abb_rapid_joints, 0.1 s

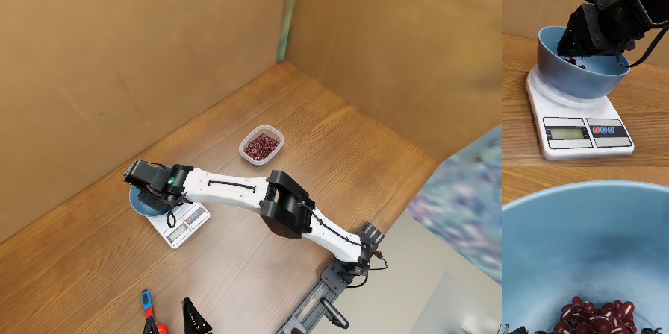R joints 31 140 123 -36 5 9, 547 57 94, 57 24 -79, 37 -93 -1, 39. L joints -7 1 1 -4 14 -19, 232 177 181, 93 -36 -9, -31 -88 35, 89. Camera 152 25 766, 33 -33 -88, -68 -73 1
T_ROB_R: MoveAbsJ [31.0,140.3,123.3,-36.4,4.8,8.7], vmax, fine, tool0;
T_ROB_R: g_MoveTo 39.0;
T_ROB_L: MoveAbsJ [-7.0,1.4,1.1,-4.5,14.3,-19.3], vmax, fine, tool0;
T_ROB_L: g_MoveTo 89.2;

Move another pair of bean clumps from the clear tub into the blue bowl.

T_ROB_R: MoveAbsJ [30.4,142.8,125.0,-36.5,6.6,9.8], vmax, fine, tool0;
T_ROB_R: g_MoveTo 52.6;
